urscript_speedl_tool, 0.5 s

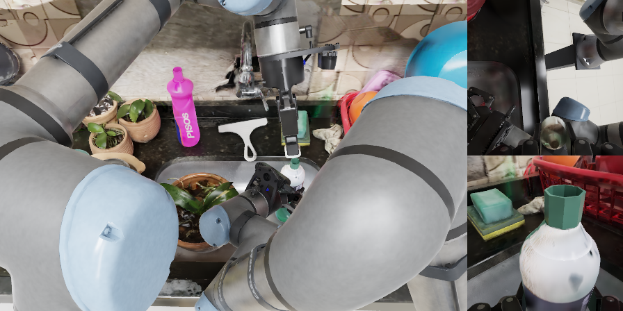R 130 796 545, 60 47 65, 73 0 -68, 60. L 95 518 440, 15 81 -57, -9 -56 -82, 28. Camera 948, -2 78 63, 100 3 0

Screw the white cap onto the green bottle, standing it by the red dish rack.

speedl(in_tool([0.000, 0.000, 0.000, 0.00, 0.00, 0.00]), a=5) # right
rq_move(197) # right
speedl(in_tool([0.000, -0.178, 0.075, 0.65, -0.18, -0.11]), a=5) # left
rq_move(254) # left
